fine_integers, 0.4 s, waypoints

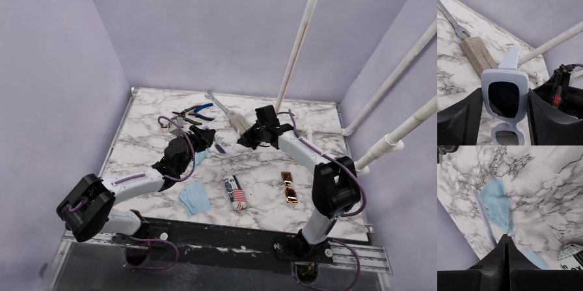R 383 -43 139, 48 43 -77, -46 -62 -63, 0. L 350 84 221, 96 -29 -5, -17 -67 72, 45. Camera -158 10 923, 54 3 -84, 9 -100 2
38313,-4312,13856,-23496,8400,-4351,0,35015,8389,22149,18011,4789,15147,4527

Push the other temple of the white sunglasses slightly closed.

36256,-7596,18186,-23876,9280,-5185,0,35017,8394,22124,18019,4789,15144,0
